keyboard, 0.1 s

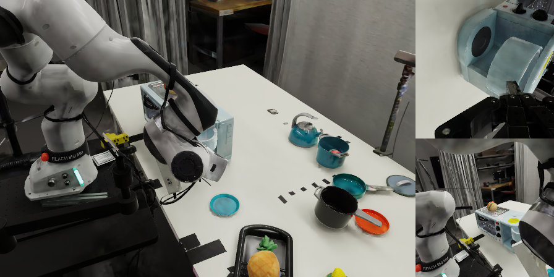R -30 607 837, 4 50 87, -33 -81 48, 0. Camera 805, 0 56 83, 100 0 0

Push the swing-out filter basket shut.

> d12 f3 w3
